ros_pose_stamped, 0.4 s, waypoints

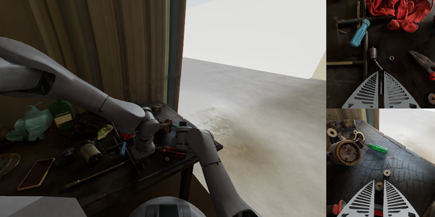R 380 -81 18, 70 -7 -71, -10 -99 0, 22. L 246 140 18, 30 16 -94, 48 -88 0, 11. Base. Camera -240 26 584, 89 0 -47, 0 -100 0
right_pose: {position: {x: 0.3805, y: -0.0806, z: 0.0183}, orientation: {x: 0.923, y: -0.047, z: 0.381, w: 0.021}}
right_gripper: {position: 0.0220}
left_pose: {position: {x: 0.2464, y: 0.1404, z: 0.0179}, orientation: {x: -0.954, y: -0.244, z: -0.167, w: 0.043}}
left_gripper: {position: 0.0111}
base: {forward: 0.0000, left: 0.0000, turn_left: 0.000}

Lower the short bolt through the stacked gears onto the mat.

right_pose: {position: {x: 0.3824, y: -0.0793, z: 0.0275}, orientation: {x: 0.922, y: -0.046, z: 0.383, w: 0.021}}
right_gripper: {position: 0.0187}
left_pose: {position: {x: 0.2465, y: 0.1404, z: 0.0180}, orientation: {x: -0.955, y: -0.243, z: -0.167, w: 0.043}}
left_gripper: {position: 0.0069}
